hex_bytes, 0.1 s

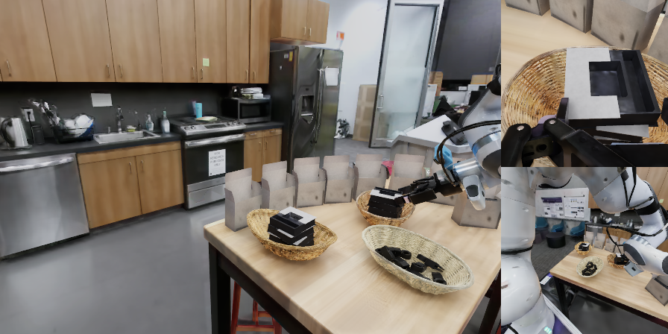R 456 343 779, -71 53 46, 55 1 84, 88. Camera 423, 0 31 95, 100 -1 0

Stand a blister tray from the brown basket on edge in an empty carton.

800800800800800800000
